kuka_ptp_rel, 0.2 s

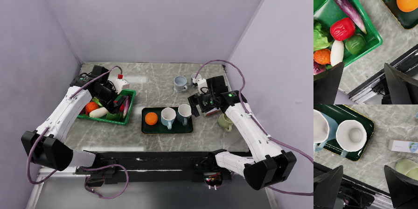R joints 14 67 63 -55 -6 -12, 253 -232 198, 48 23 -85, 47 -88 2, 88. L joints -16 81 76 -65 12 29, 271 216 199, 29 -29 -91, -72 -70 -1, 88. Camera -124 9 863, 51 -3 -86, -2 -100 2

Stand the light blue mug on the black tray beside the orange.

R: PTP_REL {A1 -0.17, A2 0.00, A3 -0.05, A4 0.07, A5 -0.34, A6 -0.09}
R: GRIP(88.2)
L: GRIP(88.2)
